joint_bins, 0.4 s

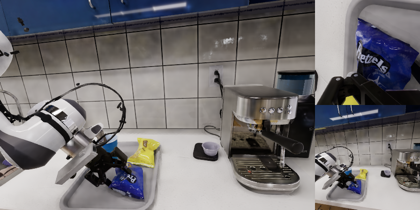R joints 68 40 -64 -155 -51 179 43, 401 -96 40, 17 -57 -80, -24 76 -60, 74. Camera -3 -337 414, 94 22 -25, 21 -97 -7

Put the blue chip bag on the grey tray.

128 128 128 128 128 128 129 222
